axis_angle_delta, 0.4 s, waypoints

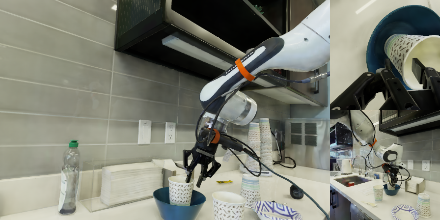R 659 16 114, 17 26 -95, 53 79 31, 32. Camera 228 533 294, 76 -65 8, -65 -75 6

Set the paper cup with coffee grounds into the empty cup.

position: -1.1 -0.6 4.9; rotation: -0.47 0.59 -0.65 0.2; gripper: 3.1
